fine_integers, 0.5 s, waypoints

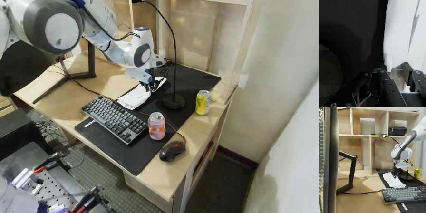R 722 35 41, 8 -1 -100, -2 100 -1, 29. Camera 105 -478 624, 61 44 -65, 58 -81 -1
72161,3545,4062,-267,30644,-127,2945

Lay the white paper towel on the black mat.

72569,2944,2214,-300,30832,-21,25
